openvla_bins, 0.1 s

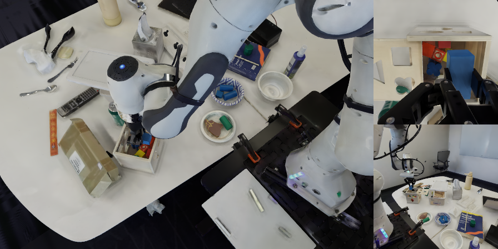R -151 39 851, -3 48 88, -22 85 -47, 29. Camera 978, 1 -46 -89

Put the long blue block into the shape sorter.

128 132 137 128 128 128 0
